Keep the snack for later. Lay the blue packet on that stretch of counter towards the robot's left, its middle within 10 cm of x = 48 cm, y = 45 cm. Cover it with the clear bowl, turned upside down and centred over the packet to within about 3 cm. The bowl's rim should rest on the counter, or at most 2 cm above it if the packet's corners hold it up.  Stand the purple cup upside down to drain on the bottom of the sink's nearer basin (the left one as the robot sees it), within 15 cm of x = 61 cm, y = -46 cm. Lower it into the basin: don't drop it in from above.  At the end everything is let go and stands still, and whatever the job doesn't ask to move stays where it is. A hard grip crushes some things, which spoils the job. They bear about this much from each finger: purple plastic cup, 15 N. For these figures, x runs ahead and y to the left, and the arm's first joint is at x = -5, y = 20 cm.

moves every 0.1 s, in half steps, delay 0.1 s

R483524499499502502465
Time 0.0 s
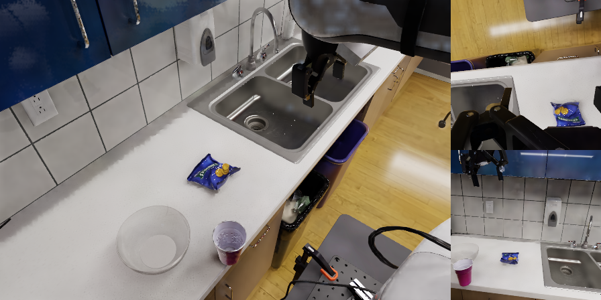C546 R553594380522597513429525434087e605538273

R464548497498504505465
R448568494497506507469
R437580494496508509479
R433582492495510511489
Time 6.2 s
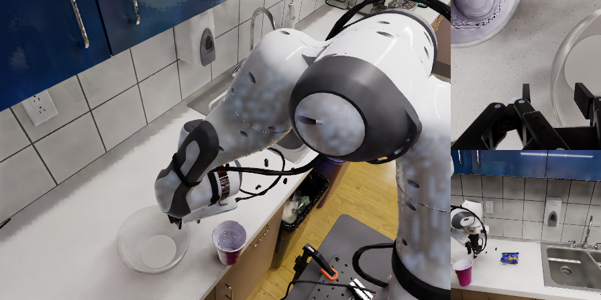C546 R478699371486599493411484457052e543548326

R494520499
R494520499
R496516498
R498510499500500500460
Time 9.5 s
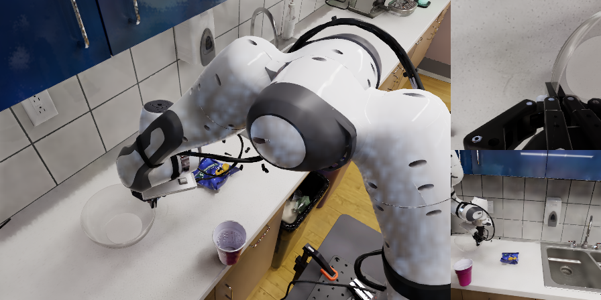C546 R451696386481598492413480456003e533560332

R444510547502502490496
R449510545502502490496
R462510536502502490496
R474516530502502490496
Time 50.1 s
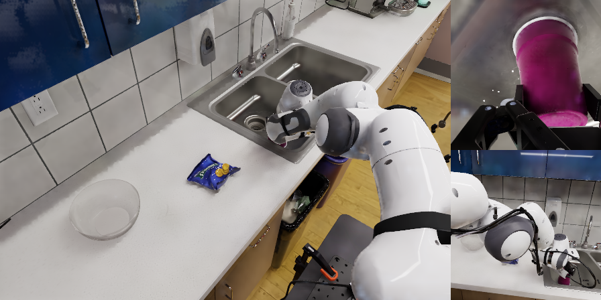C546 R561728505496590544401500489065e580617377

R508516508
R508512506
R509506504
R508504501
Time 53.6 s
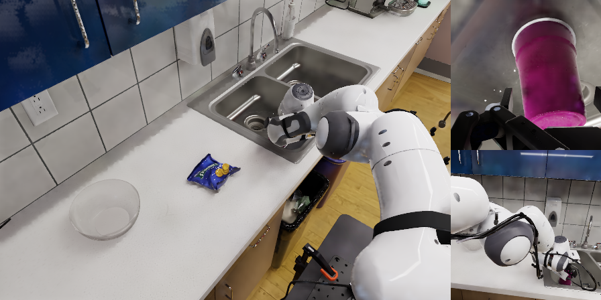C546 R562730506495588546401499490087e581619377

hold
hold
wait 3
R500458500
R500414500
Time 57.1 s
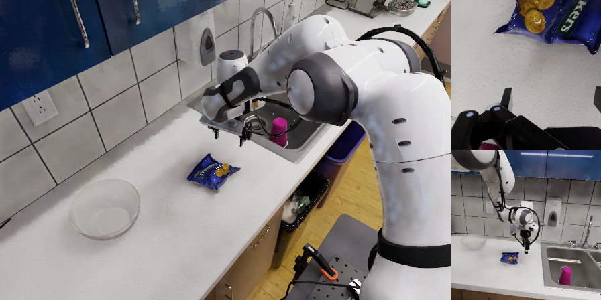C546 R508698451499600503407498538087e555571360

R472492499493510497500
R472494499494510499500
R475494502495508498500
R480496506496506498500
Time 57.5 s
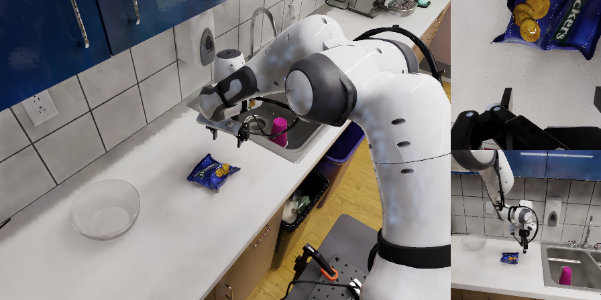C546 R506698450499600501408499540087e554571359

R483496508496504498500
R485498509
R485498509
R485498509
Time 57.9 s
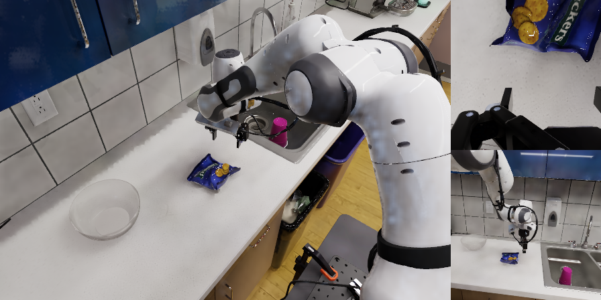C546 R506698449499600501409499541087e554571359

R486498511
R488502512
R492506512
R496506509
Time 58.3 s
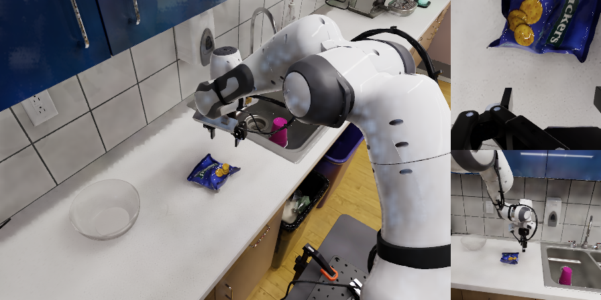C546 R504697450500600499409500542087e554571359

R499506506
R503502503
hold
R503496499
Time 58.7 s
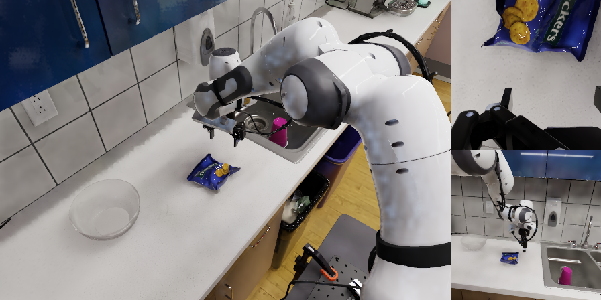C546 R503698451500600499409500542087e553573360

R501496498
R502496496
R502496496
R502496496
R503496497
R503496497
R502496496
R502496496
R502496496
R502496496
R502498496
R502498495
R502500495
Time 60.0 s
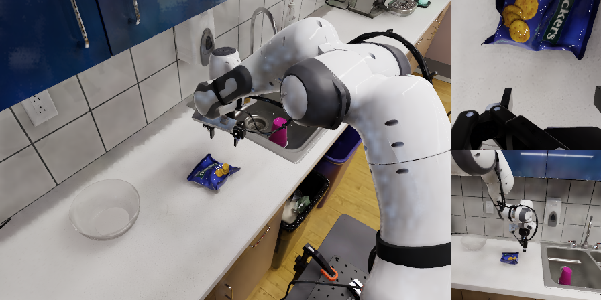C546 R504697451500600500409500542087e553573360

R502500496
hold
hold
hold
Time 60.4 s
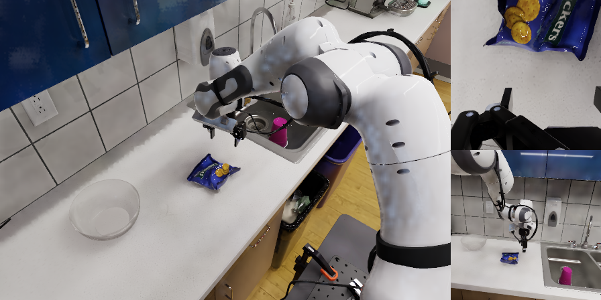C546 R504697451500600499409500542087e553573360

hold
R502530505
R503560512
R503580517
R499602522
R492612527
R478604505505500502500
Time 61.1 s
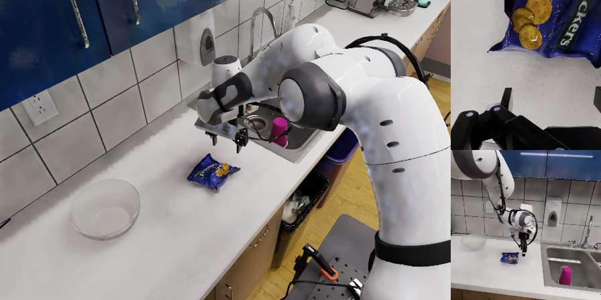C546 R506706449501600497410502543087e552576362

R463590484505498502500
R453560459505498502500
R447534441507500503500
R452516441505502502500
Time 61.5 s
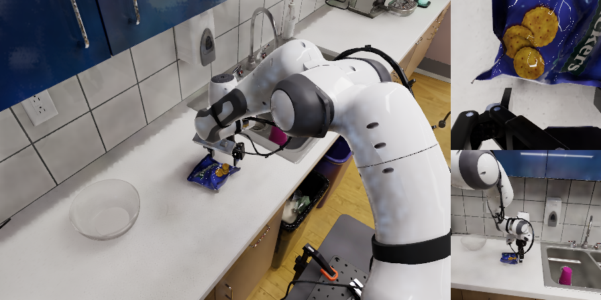C546 R502717444501600497409502542087e550581363

R458506433506502501500
R463498426
R467494431
R467494426
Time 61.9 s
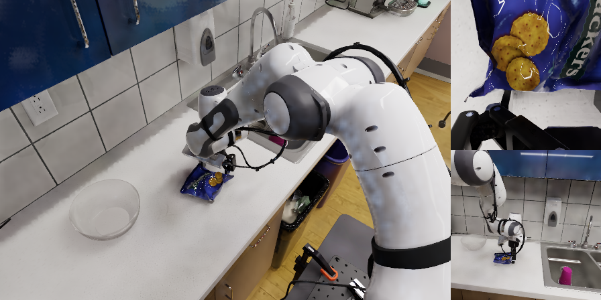C546 R495719433500600497409501542087e546579360

R468494424
R470496430
R469496427
R466496424
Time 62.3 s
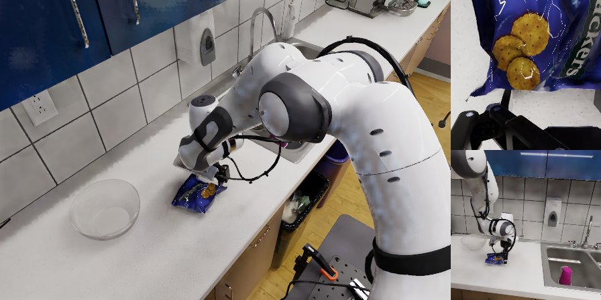C546 R490719421501600497409502542087e543574355

R467496431
R465496427
R463496426505500502500
R467496433505500502500
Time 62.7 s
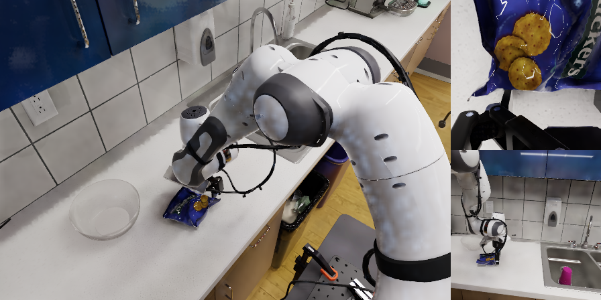C546 R485719409501600497410502543087e540571351

R463496431505498502500
R460494427505498502500
R460494432505500502500e474482460
R457494428505500502500e473484457
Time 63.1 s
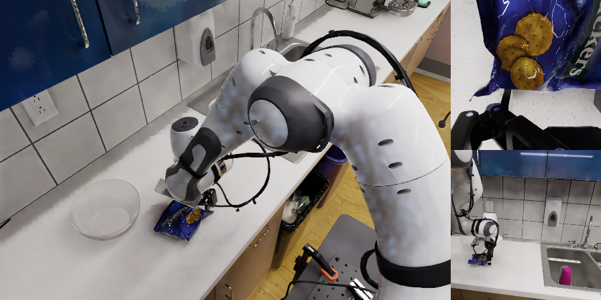C546 R480719397501600497409502542087e536568346

R456496426505500502500
R458496431
R457496428
R456496426505502504500
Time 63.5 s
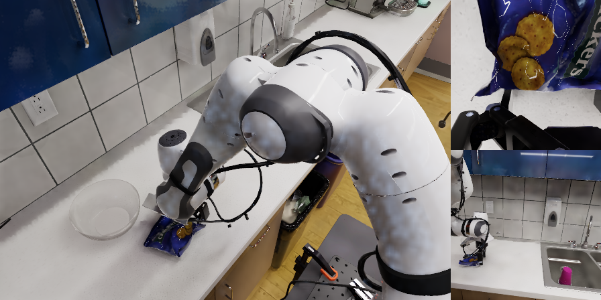C546 R474719386502600498409502542087e533566340

R458496433505502504500
R456496428
R452496426
R456496432
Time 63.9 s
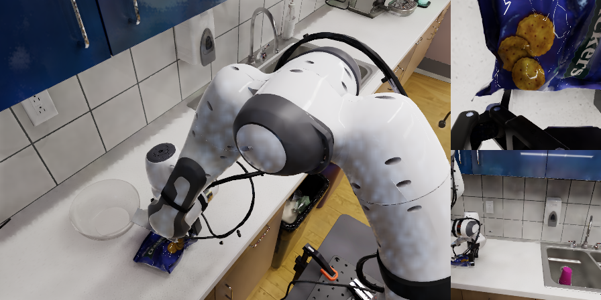C546 R469719374502600498409502542087e529565334

R453496429
R452496426
R454498431
R454498427
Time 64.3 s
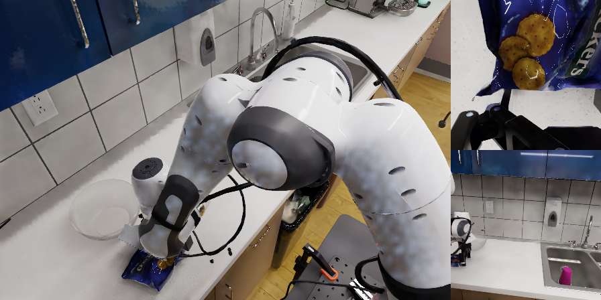C546 R464719362502600499409503542087e526564329

R450498425
R456498437
R453498433
R451498428
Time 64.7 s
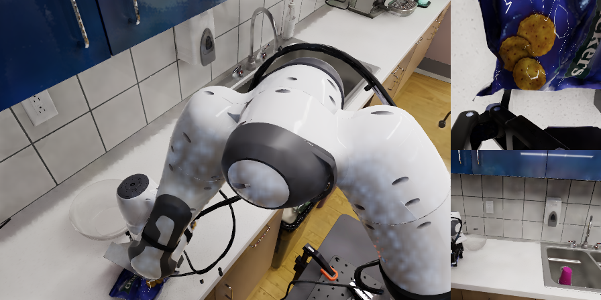C546 R459719351502600499409503542087e524564323

R459498444
R467498466
R475498487
R489490515
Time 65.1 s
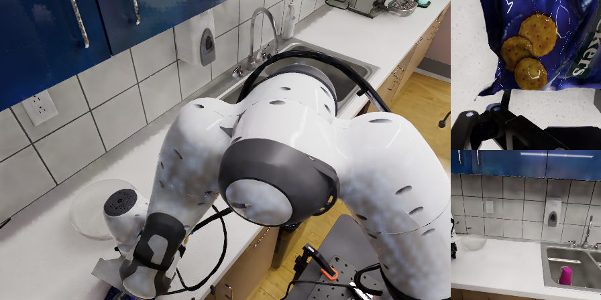C546 R455719342502600499409502542087e522564319

R496482533
R499442537
R501402533
R498364514
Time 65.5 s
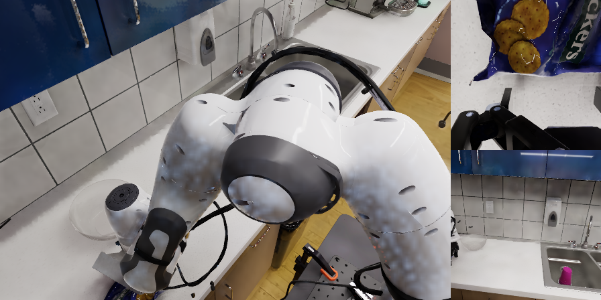C546 R455716346501600501410501544087e524561319

R496338494
R497374483497494501500
R500422480497494501500
R502468486497494501500
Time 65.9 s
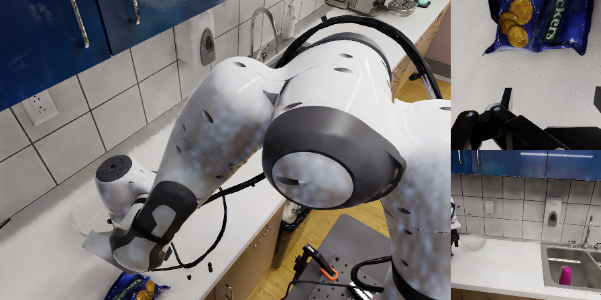C546 R455696347500600501410500545087e533551316

R500498491497494501500
R496508494
R489506495
R487504499
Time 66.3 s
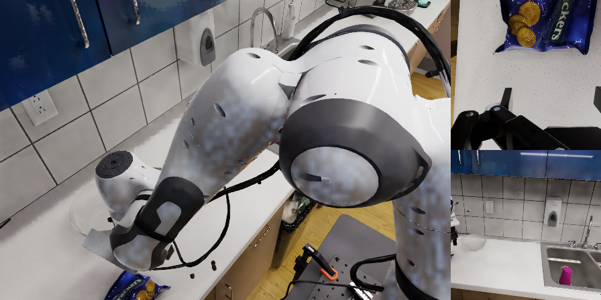C546 R456694346501600501410500543087e536549315

R487502501
R489502504
R489502506
R489504504
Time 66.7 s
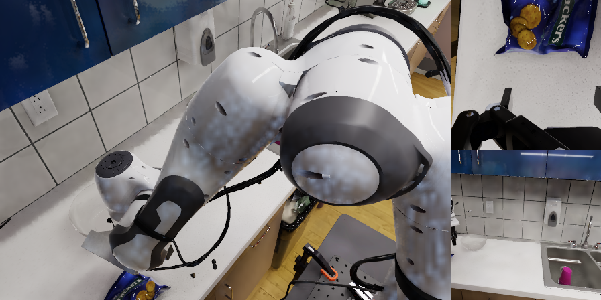C546 R456693345500600500409500542087e536549315

R492504503
R495504502
R497504501
hold
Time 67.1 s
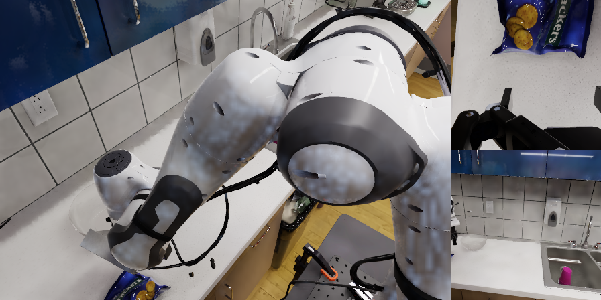C546 R455694346500600500409500542087e535549315

hold
hold
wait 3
R485498504501484498465
R470496508502468496465
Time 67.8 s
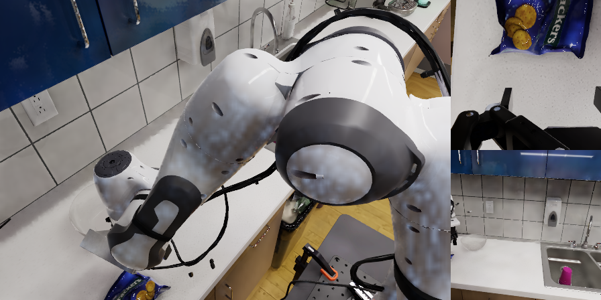C546 R454694346500600500409500541085e535550316

R457494514502456495469
R452496518504450491479
R453498523505446489489
R452498524506444487500
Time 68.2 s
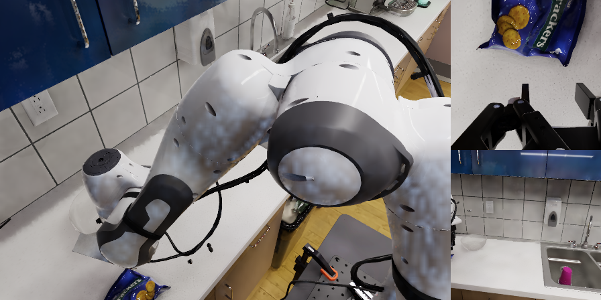C546 R448693347499600500403499522052e533552317

R452498524506444487500
R451498526506444487500
R453498527506444487500
R453498527506444487500
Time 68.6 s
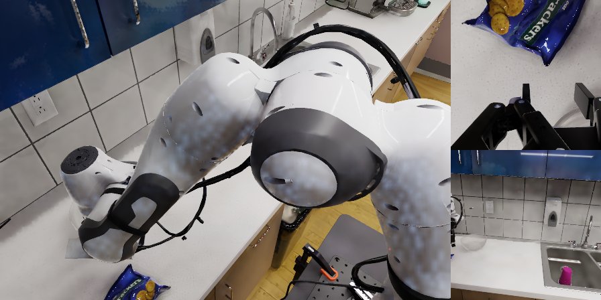C546 R440692349501600502400501495052e529556319

R452498529506444487500
R452498529506444487500
R452498529506444487500
R452498529508444488500
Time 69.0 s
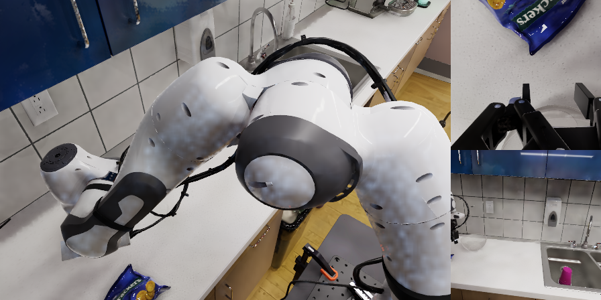C546 R432691351503600504405504468052e526560321

R449498530508444488500
R449496530508444488500
R449496530508444488500
R451496531508446488500
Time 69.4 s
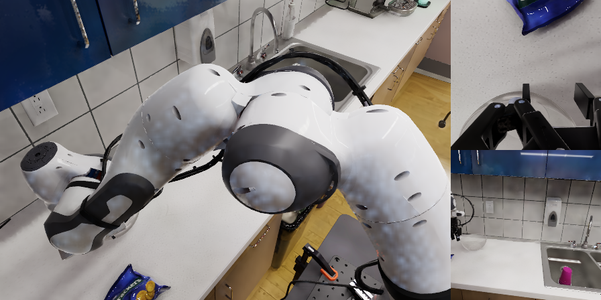C546 R425691353504600507418507443052e522565323

R451496531508446488500
R451498531509446489500
R451498531509448489500
R456498529509454491500
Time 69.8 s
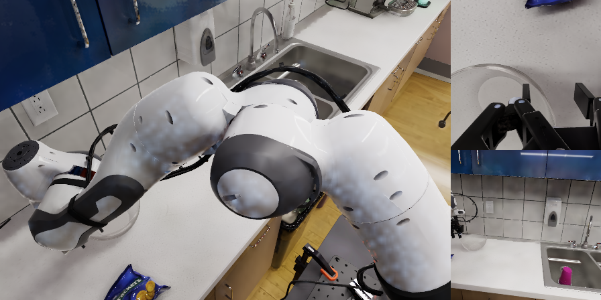C546 R417690356504599509437510423052e519571324

R464498526509460491500
R477498523506472492500
R484498521506478492500
R487496520508480492500
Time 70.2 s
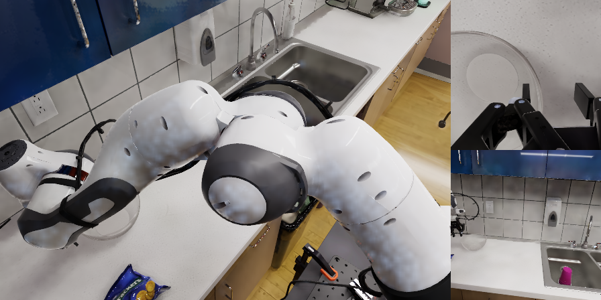C546 R411690357503599511452511413052e516576325

R487496520509480491500
R486496518509478491500
R486496518508478492500
R488496517508482492500
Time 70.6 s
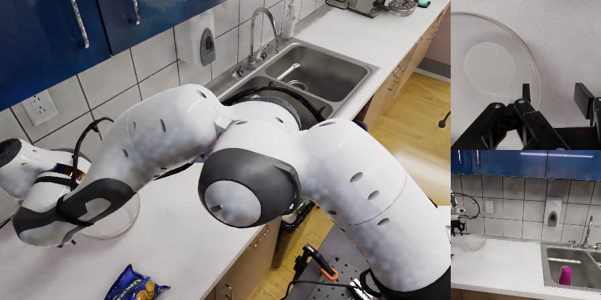C546 R409690359503599511461512409052e515579326

R495496515508488492500
R500496515508492492500
R503496512508496492500
R504496511508498492500
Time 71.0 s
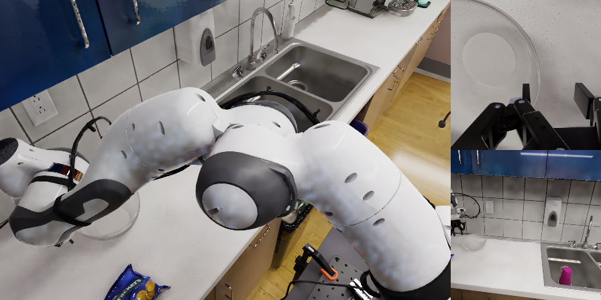C546 R407690359503599512466512407052e514580326

R506496511508498492500
R506496511509498495500
R503496508506498496500
R503498503
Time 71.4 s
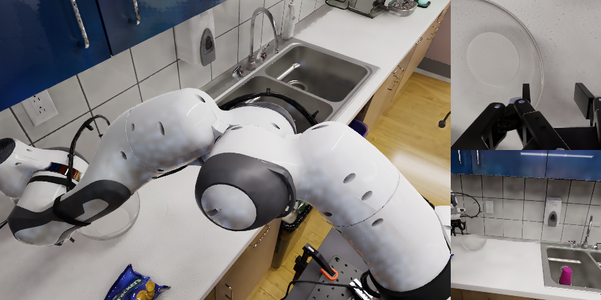C546 R407689360504599514468514406052e514581326

hold
hold
hold
hold
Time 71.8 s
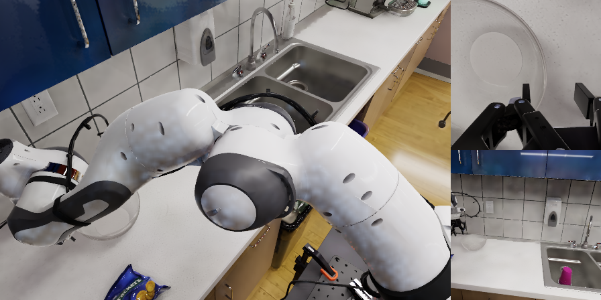C546 R408689361505599515469516406052e514581326

R503524503
R505542509
R505556513
R502554514
R495546515
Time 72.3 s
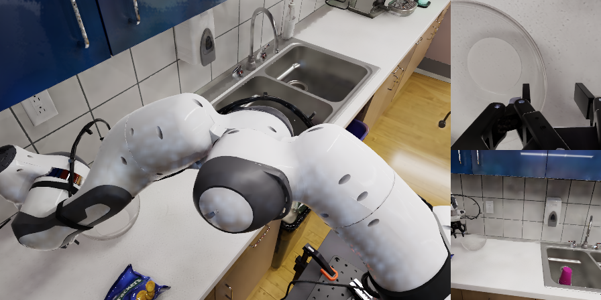C546 R409694361507599514468516406052e513583326

R491536516
R489528515502500505500
R490524513502500505500
R490522513502500505500
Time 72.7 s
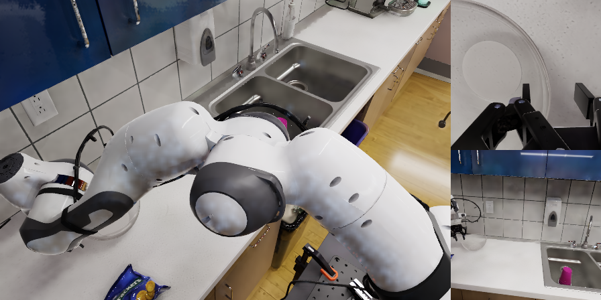C546 R410700361508599514468516407052e512587327

R490522513501500507500
R490522513501500507500
R491520511501500507500
R491514509502500505460
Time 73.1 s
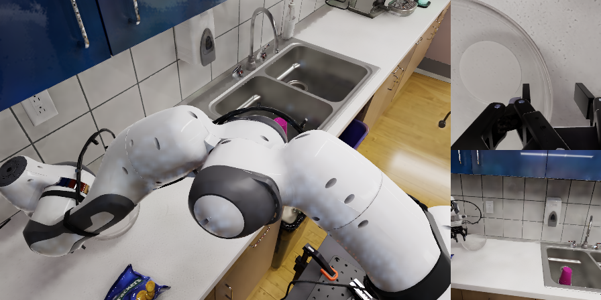C546 R410703362508599514468516407052e511589327

R491508509502500505460
R491504509502500505460
R491502509502500505462
R491500509502500505472
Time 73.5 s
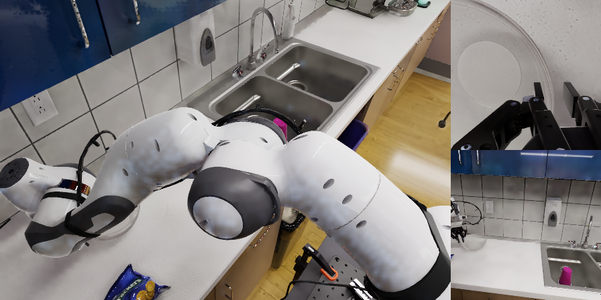C546 R410704362508599514468516407023e511590328

R494502508502500505482
R497502503501500503492
hold
hold
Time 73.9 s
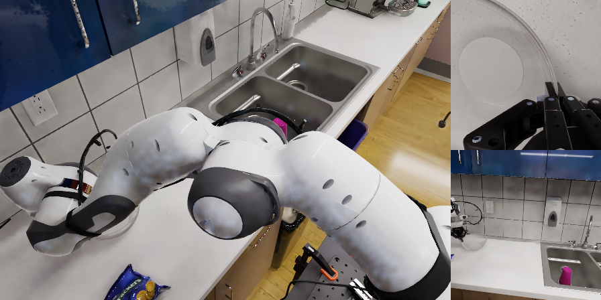C546 R409704364506599515468516407004e511590328

hold
hold
hold
R503502497
R503502497
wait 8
R504464495487508505496
R504426491473514512496
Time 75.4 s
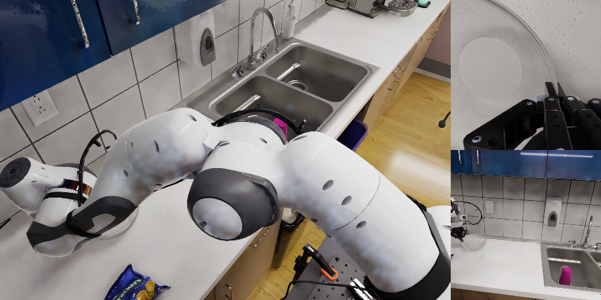C546 R408704363505599515468516407004e512589328

R510404483460520517496
R519388478452520518496
R521408483466512513496
R520434485480504506496
